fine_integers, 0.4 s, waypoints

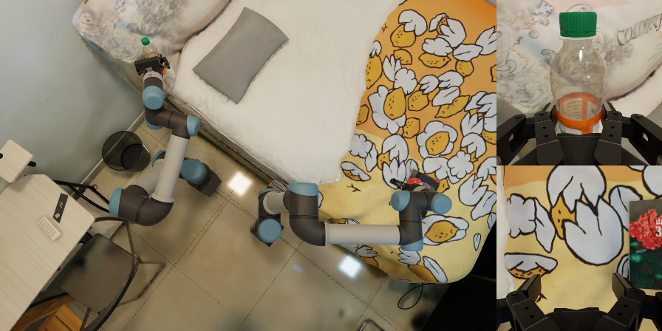R 522 -581 99, 22 26 -94, 20 -96 -21, 84. L 266 603 280, 54 66 -52, 78 -63 1, 47. Camera -13 -123 1558, 12 10 -99, 61 -79 0
52192,-58088,9916,-28669,-2498,-3623,8410,26619,60342,28011,-21855,-10503,-12412,4694

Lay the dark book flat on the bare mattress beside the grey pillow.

55405,-70703,9332,-30506,-2202,-2577,8426,11044,68094,29128,-18321,-14349,-10137,718
